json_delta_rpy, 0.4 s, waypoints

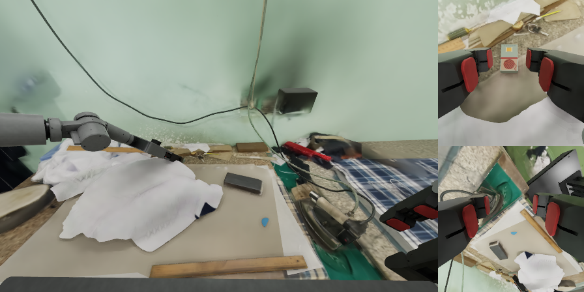R 291 -420 218, 8 12 -99, -79 61 1, 106. L 785 265 63, 56 -29 -78, -50 -87 -3, 84. Base. Camera 131 -1 608, 82 1 -58, 1 -100 0

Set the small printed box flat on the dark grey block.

{"right": {"position": {"x": -0.8, "y": 0.5, "z": 0.0}}, "left": {"position": {"x": 10.0, "y": -4.9, "z": -20.0}, "rotation": {"roll": 0.3, "pitch": 0.2, "yaw": 0.2}, "grip": 0.76}}
